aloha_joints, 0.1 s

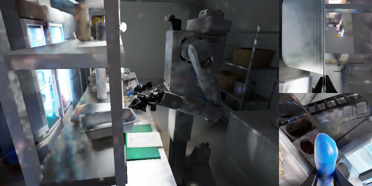R joints 37 -20 -23 104 15 28 24, 395 -419 252, 91 36 -19, 39 -64 66, 20. L joints -22 5 10 -132 86 -32 -25, 444 428 480, 76 65 -2, 1 2 100, 4. Camera 472 1241 856, -9 -94 -34, -100 10 0
[-0.382, 0.082, 0.177, -2.303, 1.493, -0.565, -0.439, 0.04, 0.647, -0.355, -0.393, 1.813, 0.256, 0.480, 0.411, 0.23]

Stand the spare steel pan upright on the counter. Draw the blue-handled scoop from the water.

[-0.379, 0.088, 0.179, -2.314, 1.487, -0.564, -0.411, 0.00, 0.680, -0.360, -0.424, 1.903, 0.224, 0.436, 0.432, 0.00]
